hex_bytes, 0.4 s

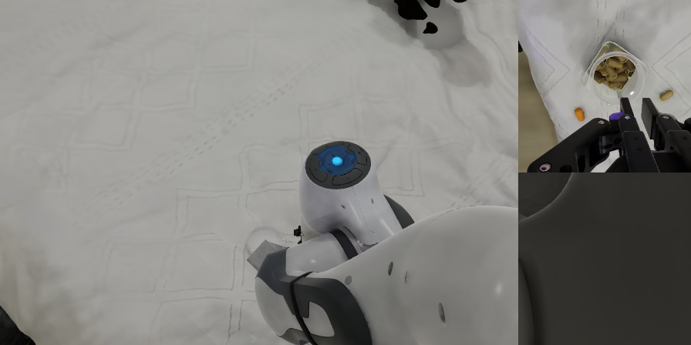R 114 852 442, 10 99 9, -65 0 76, 15. Camera 1011, 0 79 61, 100 0 0

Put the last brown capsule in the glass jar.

6CFA2A90285B8E0D98D1C
